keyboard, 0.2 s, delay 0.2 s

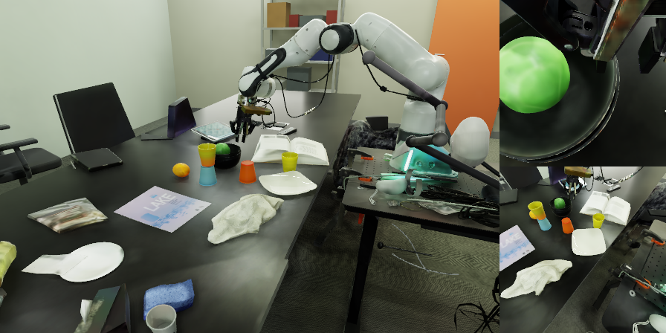R -52 493 1527, -17 98 -11, 86 20 46, 29. Camera 614, 0 38 92, 100 1 0

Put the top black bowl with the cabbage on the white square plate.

> a1 f3 x1
